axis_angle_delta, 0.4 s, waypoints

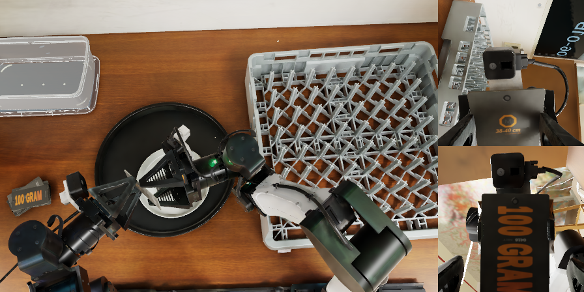R 201 128 242, -33 94 6, -16 1 -99, 79. L 208 164 241, 71 -69 -9, 12 -1 99, 49. Camera 23 -7 900, 37 1 -93, -3 -100 -2

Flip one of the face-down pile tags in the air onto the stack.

right position: 0.0 0.0 0.0; gripper: 4.4
left position: 0.0 0.0 0.0; gripper: 4.6
